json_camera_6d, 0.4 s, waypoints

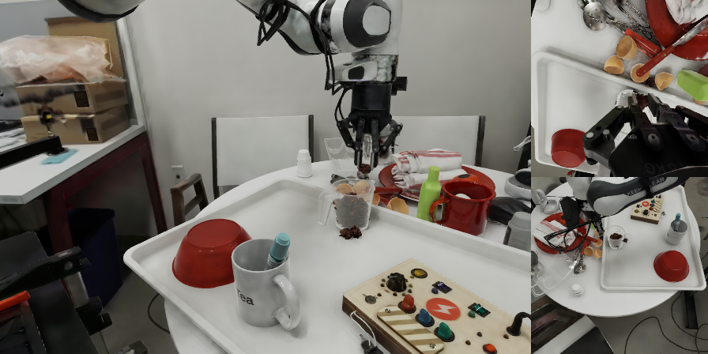R 210 -29 754, 1 95 31, 91 12 -41, 19. Camera 396, -6 -92 -39
{"arm": {"position": [0.210, -0.029, 0.754], "rotation": [0.425, -0.283, 0.860, 0.905, 0.121, -0.407], "gripper": 0.019}}

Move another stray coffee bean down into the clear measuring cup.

{"arm": {"position": [0.206, -0.038, 0.741], "rotation": [0.386, -0.292, 0.875, 0.922, 0.096, -0.375], "gripper": 0.000}}
